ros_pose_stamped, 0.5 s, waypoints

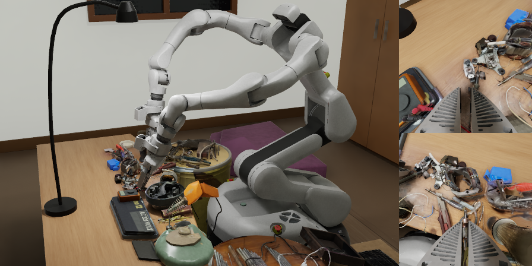R 578 -174 82, 16 5 -99, 29 -96 0, 11. L 675 53 32, 32 -28 -91, -66 -75 0, 21. Camera 1014 1693 864, -32 -88 -34, -94 34 0
right_pose: {position: {x: 0.5780, y: -0.1737, z: 0.0820}, orientation: {x: -0.986, y: -0.144, z: -0.081, w: 0.014}}
right_gripper: {position: 0.0108}
left_pose: {position: {x: 0.6745, y: 0.0529, z: 0.0319}, orientation: {x: 0.914, y: -0.344, z: 0.202, w: 0.077}}
left_gripper: {position: 0.0211}

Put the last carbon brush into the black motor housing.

right_pose: {position: {x: 0.5780, y: -0.1738, z: 0.0820}, orientation: {x: -0.986, y: -0.144, z: -0.081, w: 0.013}}
right_gripper: {position: 0.0120}
left_pose: {position: {x: 0.6787, y: 0.0480, z: 0.0214}, orientation: {x: 0.913, y: -0.345, z: 0.203, w: 0.077}}
left_gripper: {position: 0.0220}
